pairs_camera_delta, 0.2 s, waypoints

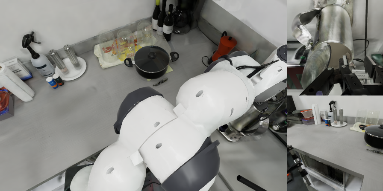R 508 -7 749, 32 31 90, -47 -76 44, 34. Camera 971, -1 -50 -87

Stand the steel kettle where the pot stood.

position x=+17 y=-7 z=+23 rotation rx=+0.5 ry=+2.0 rz=+0.0 grip=-1
